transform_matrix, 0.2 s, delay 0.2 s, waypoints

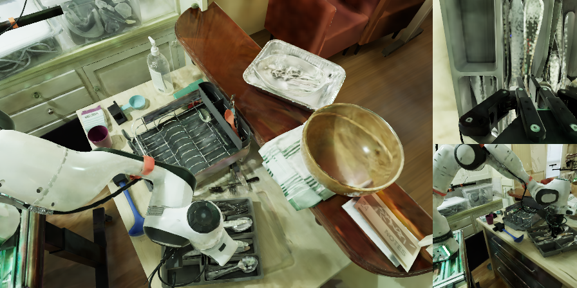R 647 -243 55, -3 2 -100, 18 98 1, 13. Camera 636 -406 960, 13 49 -86, 97 -25 1
matrix: -0.982 0.184 -0.027 0.647 0.184 0.983 0.019 -0.243 0.030 0.013 -0.999 0.055; gripper: 0.013

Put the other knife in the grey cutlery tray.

matrix: -0.984 0.176 0.000 0.653 0.176 0.984 -0.003 -0.248 0.000 -0.003 -1.000 0.045; gripper: 0.003
